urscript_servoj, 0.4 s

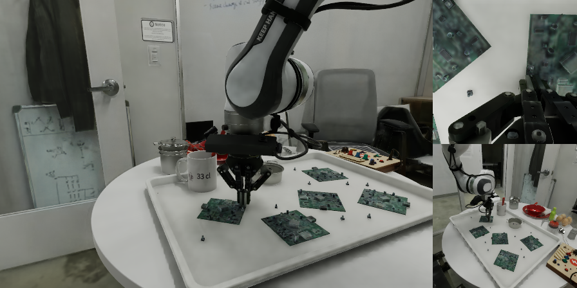R joints 19 38 -2 -114 2 152 63, 573 175 25, -1 -1 -100, 73 69 -1, 1. Camera 129 497 305, 84 -47 -25, -49 -87 -2
servoj([0.3288, 0.6584, -0.0287, -1.9948, 0.0273, 2.6518, 1.1038])
rq_move(251)

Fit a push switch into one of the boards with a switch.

servoj([0.3296, 0.6335, -0.0297, -2.0119, 0.0266, 2.6442, 1.1042])
rq_move(204)
